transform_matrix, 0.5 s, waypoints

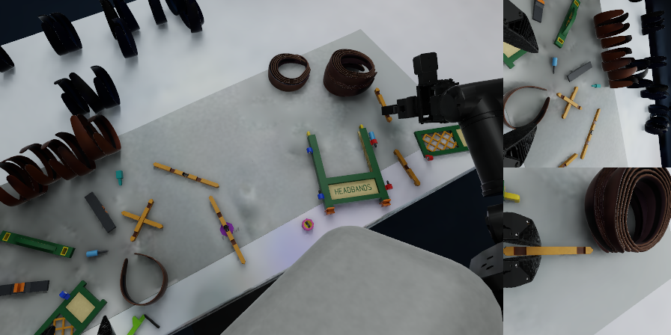R 453 -606 48, 48 -13 -87, -27 -96 -1, 11. L 267 336 225, 78 -23 -59, -28 -96 0, 92. Camera 165 21 872, 34 -17 -93, -44 -90 0
right matrix: 0.833 -0.269 0.483 0.453 -0.237 -0.963 -0.128 -0.606 0.499 -0.008 -0.866 0.048; gripper: 0.011
left matrix: 0.565 -0.276 0.778 0.267 -0.160 -0.961 -0.225 0.336 0.810 0.003 -0.587 0.225; gripper: 0.092

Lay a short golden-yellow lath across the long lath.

right matrix: 0.856 -0.072 0.512 0.445 -0.063 -0.997 -0.034 -0.537 0.513 -0.004 -0.859 0.197; gripper: 0.000
